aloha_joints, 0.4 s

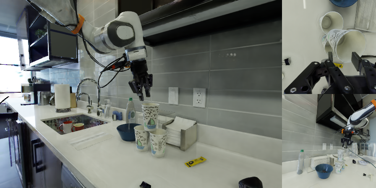R joints -29 -9 26 -119 5 127 85, 586 -23 282, 27 0 -96, 96 0 27, 41. Camera 104 -437 348, 74 67 -8, 67 -74 0
[-0.514, -0.161, 0.451, -2.073, 0.079, 2.215, 1.489, 0.48]

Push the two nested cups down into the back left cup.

[-0.510, -0.118, 0.459, -2.150, 0.067, 2.333, 1.495, 0.22]
